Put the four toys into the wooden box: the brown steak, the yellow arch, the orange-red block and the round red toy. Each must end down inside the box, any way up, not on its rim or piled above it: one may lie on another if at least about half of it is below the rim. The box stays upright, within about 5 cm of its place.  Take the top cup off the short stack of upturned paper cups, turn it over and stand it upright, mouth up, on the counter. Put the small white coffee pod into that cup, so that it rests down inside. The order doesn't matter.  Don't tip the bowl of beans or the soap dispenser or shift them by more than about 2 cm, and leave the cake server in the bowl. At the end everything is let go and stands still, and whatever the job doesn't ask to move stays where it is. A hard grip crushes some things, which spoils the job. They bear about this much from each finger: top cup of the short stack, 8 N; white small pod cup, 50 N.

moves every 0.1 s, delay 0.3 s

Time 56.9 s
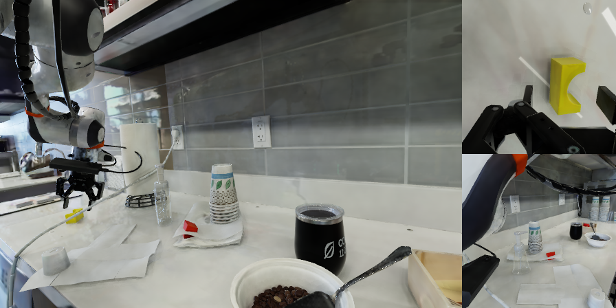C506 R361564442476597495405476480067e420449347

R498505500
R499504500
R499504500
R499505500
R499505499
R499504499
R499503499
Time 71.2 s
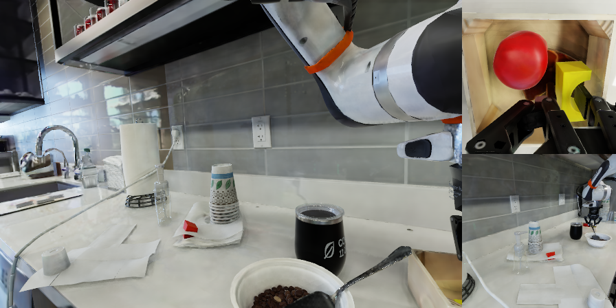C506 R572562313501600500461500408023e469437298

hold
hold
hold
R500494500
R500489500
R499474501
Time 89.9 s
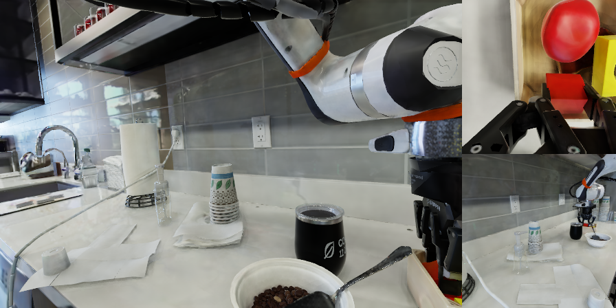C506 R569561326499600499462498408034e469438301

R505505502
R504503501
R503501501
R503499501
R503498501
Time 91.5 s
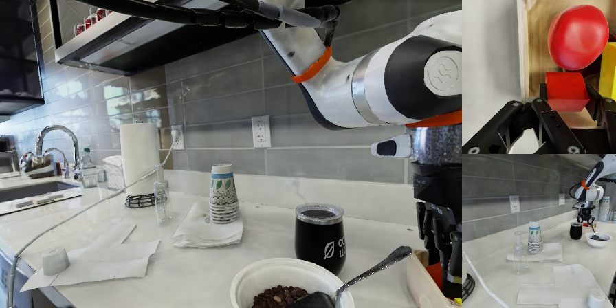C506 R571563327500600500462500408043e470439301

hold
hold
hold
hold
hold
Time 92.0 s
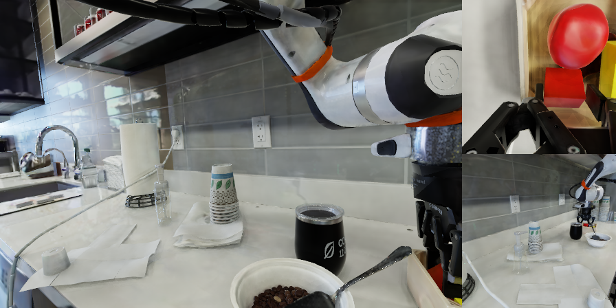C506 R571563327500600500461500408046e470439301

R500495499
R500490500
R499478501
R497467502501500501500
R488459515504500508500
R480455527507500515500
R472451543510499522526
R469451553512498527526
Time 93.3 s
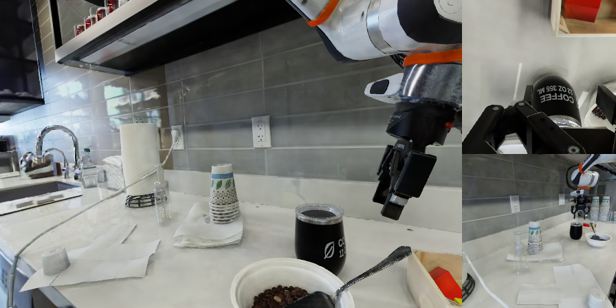C506 R557539344466593513461499408070e472440302

R466492563515501541500
R463502562514501538500
R461507562512501536500
R457508561510500531500
R454505562508500528500
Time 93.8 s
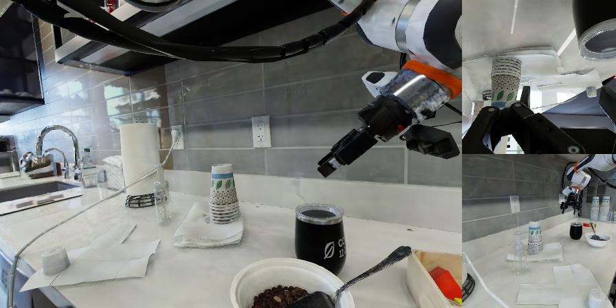C506 R540527368427561529464501407072e485456305

R452502561507500524500
R450500561505500522500e503519513
R451501556504500519500e501513512
R453502553502500517500
R462505545501502513500
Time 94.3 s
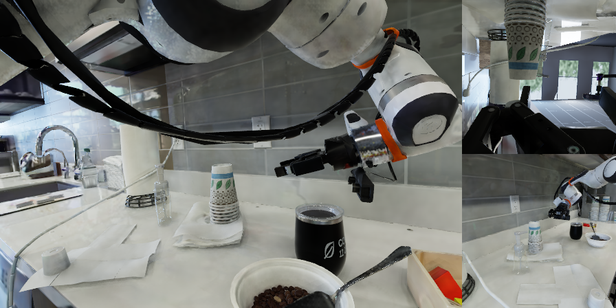C506 R523529391410523536464503407072e493473309

R468507538499502510500
R476507528498502507500
R483507521497502505500
R489507514496502502500
R493507510495502501500
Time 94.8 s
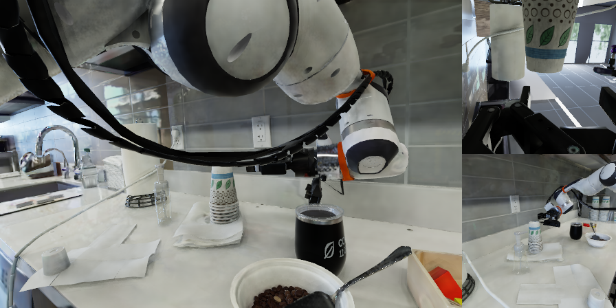C506 R508527408406502535465504406072e493478314

R495508507495502500500
R495508507494502500500
R495508507494502500500
R495508507495502500500
R495507505496501500500
R495504503497500499500
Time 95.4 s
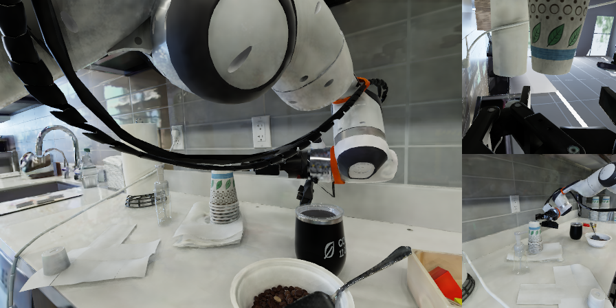C506 R506527411406498535465503407072e493479315

R497501502
hold
R499498499
R500499498
R500500497
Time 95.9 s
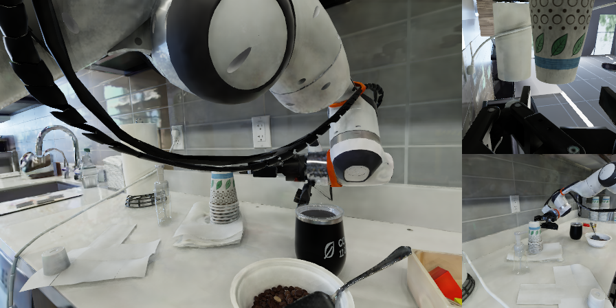C506 R505529413407499537463500407072e492479315

R500502497
R500503497
R501503497
R501503498
R501502498
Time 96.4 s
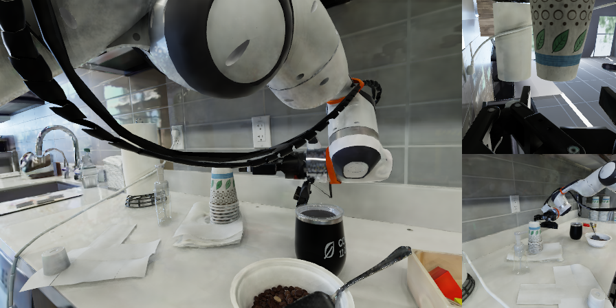C506 R504528413407500536464500407072e492478315

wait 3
R495499501
R490498503
R478496509
R466495514
R457495519
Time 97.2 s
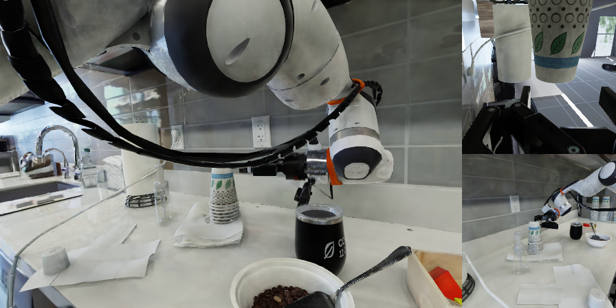C506 R504529412407500537463499407072e492477315

R451494521
R456504519
R464513516501502501500
R477521510502503502500
R489526507502503503500
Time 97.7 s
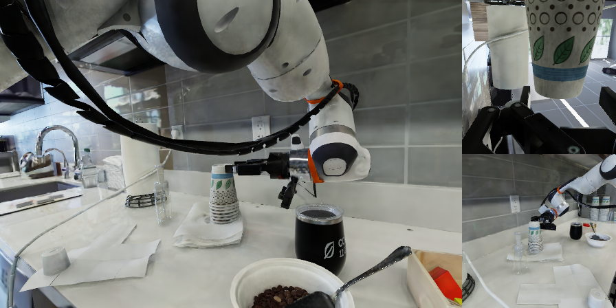C506 R493529417406502534466499406072e489472317

R496522505502503503500
R501518505502503503500
R502516506502502502500
R501514507503502502500
R501514507502502502500
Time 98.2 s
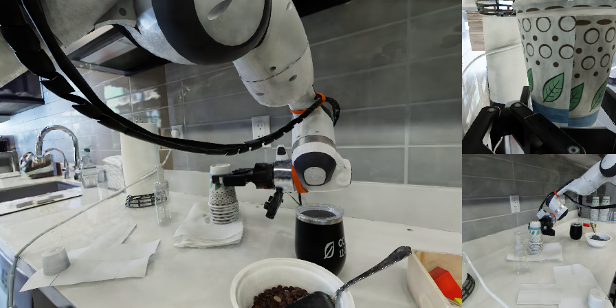C506 R485537418406502535465498406072e488470318

R501515507502501502500
R501513507
R502512507
R502512507
R502511507
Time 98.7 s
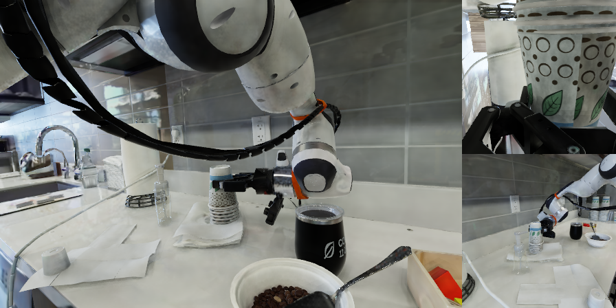C506 R485540418407502536464499407072e488471318

R501511506
R501511506
R501511506
R501510505
R501509504
R500509504
R500509504
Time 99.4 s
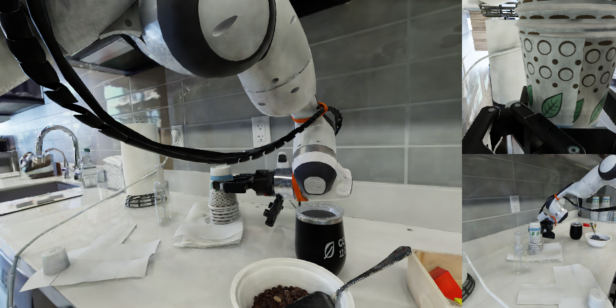C506 R485540419407500536464499407072e489472318

R500509504
R500509504
R500509504
R501509504
R500509504
R500509504
R500509504
R500509504
R500504504
R501500504
R501488504
R500476504
R500457504
R500439504
R499427503
R498423499
R497431496
R496440494499501503500
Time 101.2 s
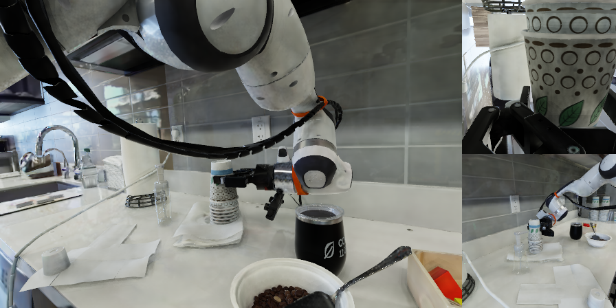C506 R486537420407501536464500407072e488471318

R495454494499501504500
R494464493499501504500
R494473494499500505500
R494478494499500505500
R494480495499500505500
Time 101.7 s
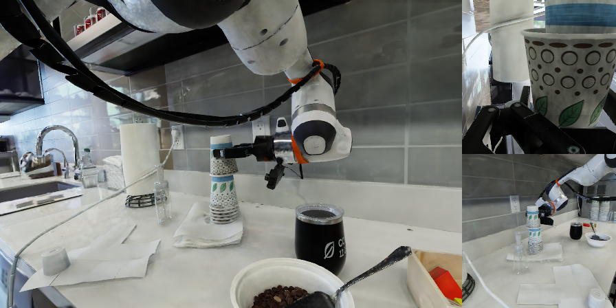C506 R487518422407503536464502407072e484461316

R495480495499500505500
R495480496500500505500
R496479496500500504500
R497482496500500503500
R498488496
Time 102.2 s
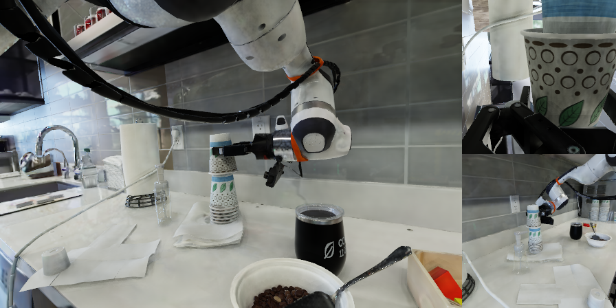C506 R487516421407503536464501407072e483460316

R498494498
R498498499
hold
R500502501
R501502501
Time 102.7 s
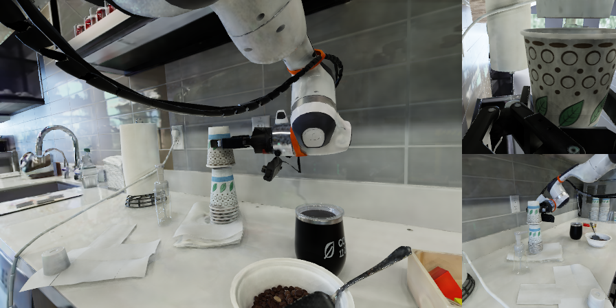C506 R486511420407500536464500407072e483458314

R502502502
R502501502
R502501502
R502501502
R502502502
R502502502
R502497502
R502493502
R502486501494500502500
R502480500488500503500
R502480498475500507500
R501483496464500510500
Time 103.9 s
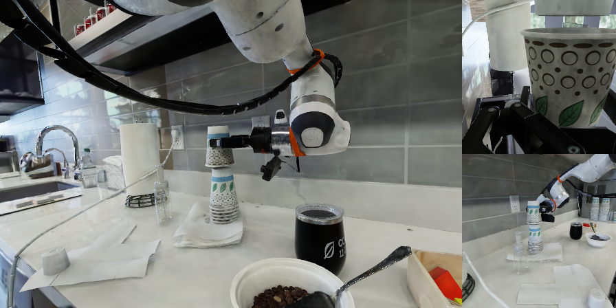C506 R485511420407499537463499407072e482457314

R502487494454500513500
R502492492448500515500
R504497492445501516500
R504500492443502516500
R506504491443503516500
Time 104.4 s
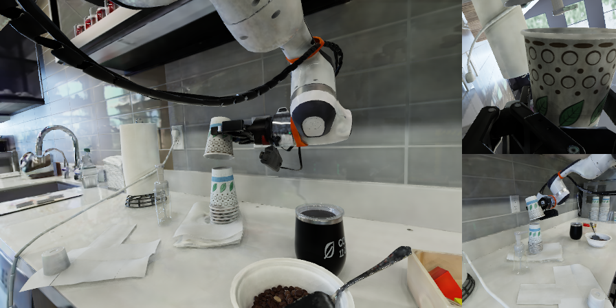C506 R487505420407502538465461415072e481455313

R508506490442503516500
R513511486442504516500
R517515484442504516500
R522523480442505516500
R525530477441505516500
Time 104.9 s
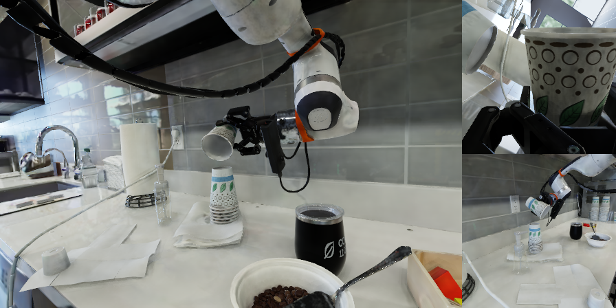C506 R490506418408508538477410464072e479453314

R526538476441505516500
R526545477441505516500
R524551479442506517500
R522554480442506517500
R519557481442507517500
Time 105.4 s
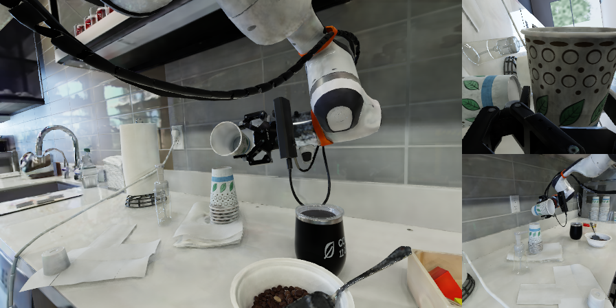C506 R499513411409515540500406534072e480455314

R517559482441507517500
R515559482443508516500
R514558483444508515500
R511556487456505511500
R508554490468503507500
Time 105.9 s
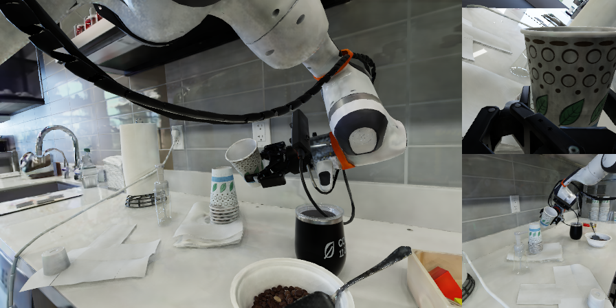C506 R507530405410520540524447581072e484461316

R504549494480500503500
R502545497487498500500
R502539498491498499500
R502534499493497498500
R502529499494497497500
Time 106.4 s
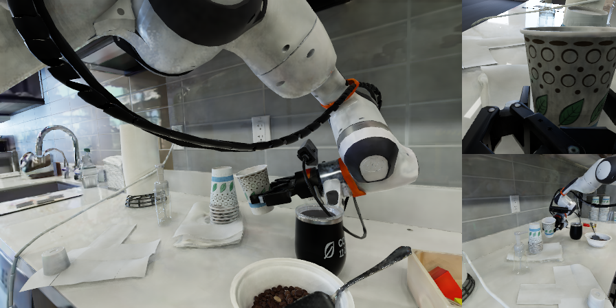C506 R511548400410523538538495592072e487471320

R503526498494497497500
R505522497495497497500
R507520496495497497500
R507518495495497497500
R507517495495497497500
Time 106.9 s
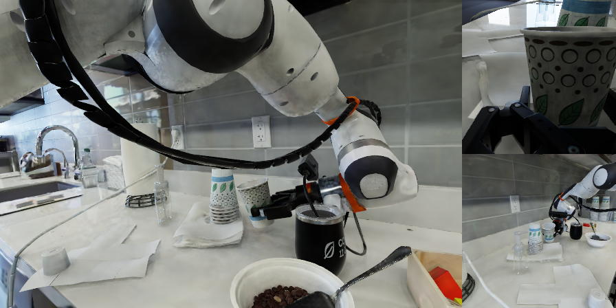C506 R511556401410523537538498593072e489477321

R505515495495497498500
R503513495495497498500
R502511495495497498500
R501510495495497498500
R500509495495497498500
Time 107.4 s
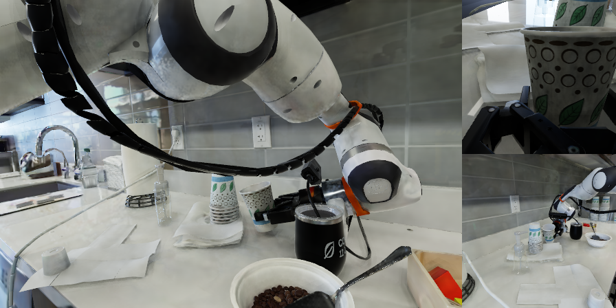C506 R513559401411525537538497592072e490479321

R500509494495497499500
R500508496496497499500
R499507497497498499500
R498507497
R497506497
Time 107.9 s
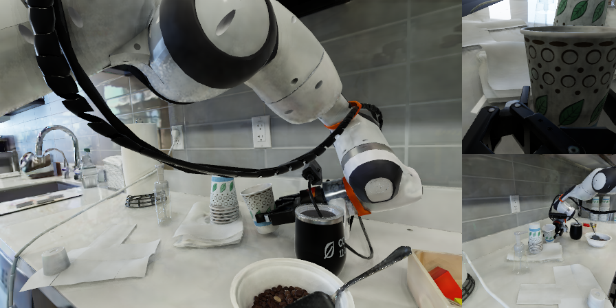C506 R513560400411526536537499593072e490480321

R497506497
R498506498
R498506498
R498505498
R498505498
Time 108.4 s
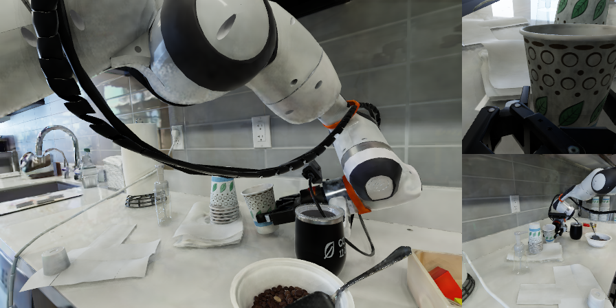C506 R514560400410528534536500593073e490481322

R498504499
R499503500
R500499502
R502495503
R503493503
R504493503
